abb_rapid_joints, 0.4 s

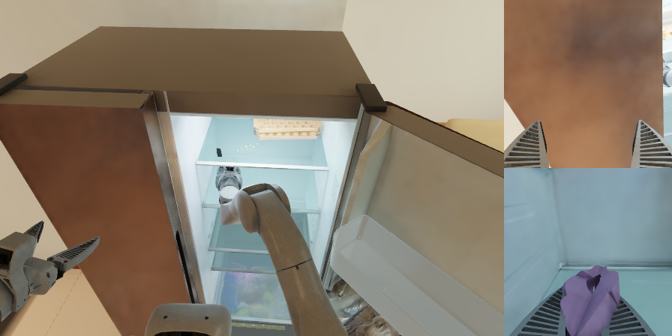R joints 76 20 -164 -89 -168 39 -11, 813 16 30, 94 10 -31, 8 -99 -9, 47. L joints 129 14 -163 -150 -132 58 -21, 248 331 284, 93 0 -36, -11 -96 -26, 119. Camera -197 -103 851, 78 2 -63, 2 -100 0
T_ROB_R: MoveAbsJ [75.8,20.0,-164.4,-89.1,-167.6,39.4,-10.7], vmax, fine, tool0;
T_ROB_R: g_MoveTo 46.9;
T_ROB_L: MoveAbsJ [128.9,13.7,-162.7,-150.4,-132.2,58.1,-20.9], vmax, fine, tool0;
T_ROB_L: g_MoveTo 119.0;

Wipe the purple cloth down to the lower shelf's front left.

T_ROB_R: MoveAbsJ [88.2,19.1,-160.3,-116.7,-164.3,52.0,-2.2], vmax, fine, tool0;
T_ROB_R: g_MoveTo 6.5;
